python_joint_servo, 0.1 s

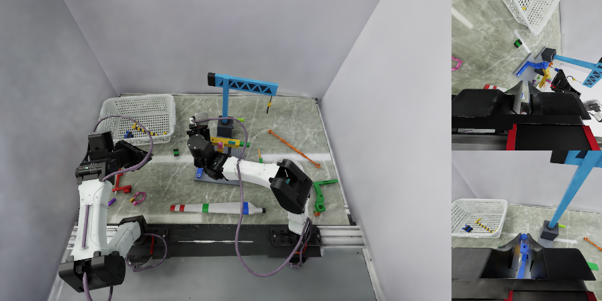R joints 60 110 79 23 52 6, 374 85 234, 99 14 -9, 14 -99 0, 14. L joints 10 53 57 -52 19 -54, 247 266 228, 68 -22 -70, 56 -47 68, 14. Camera -150 -2 952, 50 -2 -86, 0 -100 2
right.servo_j([1.050, 1.914, 1.370, 0.401, 0.909, 0.111])
right.gripper.move(0.014)
left.servo_j([0.174, 0.925, 0.999, -0.915, 0.337, -0.934])
left.gripper.move(0.014)

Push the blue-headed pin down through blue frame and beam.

right.gripper.move(0.000)
left.servo_j([0.171, 0.951, 1.032, -0.888, 0.297, -0.934])
left.gripper.move(0.013)
